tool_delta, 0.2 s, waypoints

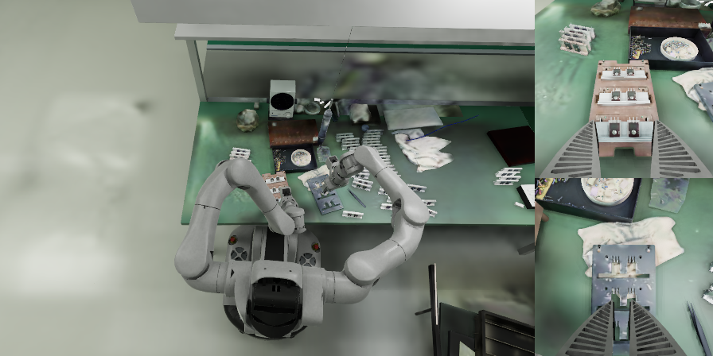R 312 1315 706, -8 98 17, 95 2 33, 21. L 86 1314 651, -11 78 62, 98 0 17, 82. Camera 1378, 2 86 51, 100 -2 0

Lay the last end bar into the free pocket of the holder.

R500500500500500500499 L498499504500500500494
